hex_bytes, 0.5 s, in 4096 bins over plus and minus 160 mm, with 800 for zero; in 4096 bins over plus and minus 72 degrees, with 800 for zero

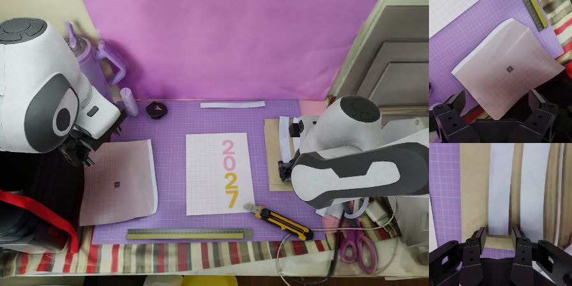R 223 729 285, -10 99 -1, 99 10 7, 37. L -252 581 301, 0 100 0, -52 0 -86, 85. Camera 757, 1 88 47, 100 -1 0

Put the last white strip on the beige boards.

85C7CE6AC81380A840910800800800800800800005
